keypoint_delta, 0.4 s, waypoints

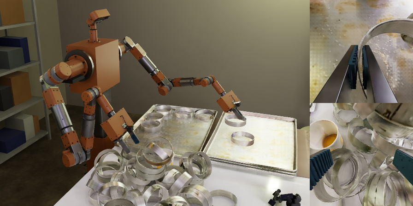R -101 688 1334, 54 82 -19, -35 1 -94, 88. L 511 764 1851, 58 70 -41, -57 0 -82, 5. Camera 853, 0 34 94, 100 0 0

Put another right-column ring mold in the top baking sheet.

R500500500500500500501500500 L503544501502500505495500496
